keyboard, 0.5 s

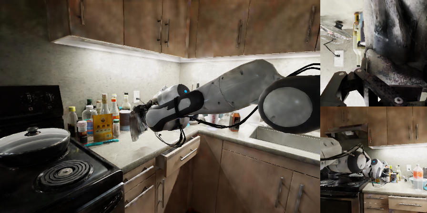R -93 185 848, -55 39 74, -80 -1 -59, 79. Camera 396, 0 18 98, 100 -3 0

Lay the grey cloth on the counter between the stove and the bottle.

> f1 x40
